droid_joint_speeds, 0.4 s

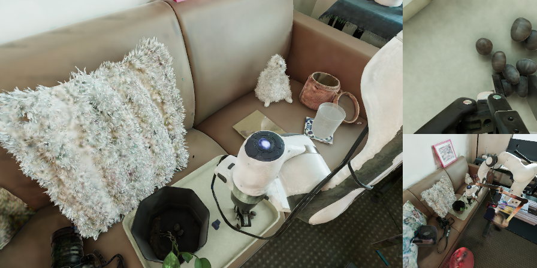R joints -26 82 27 -97 -85 154 7, 497 94 16, -1 0 -100, -81 58 1, 25. Camera 381 338 697, 49 -39 -78, -60 -80 2

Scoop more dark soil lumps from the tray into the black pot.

[-0.03, -0.12, 0.03, -0.12, 0.02, -0.03, -0.02, 1.00]
